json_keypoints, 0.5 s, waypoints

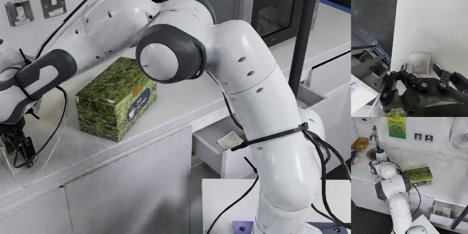R 205 657 7, 0 0 -100, 64 77 0, 87. Camera -651 217 784, 81 2 -59, 3 -100 0
{"arm": {"points": [204.9, 656.6, 127.0, 170.5, 615.5, 7.1, 238.9, 697.8, 7.0]}}

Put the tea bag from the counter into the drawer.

{"arm": {"points": [204.8, 657.7, 127.2, 190.4, 639.8, 7.2, 219.1, 674.7, 7.1]}}
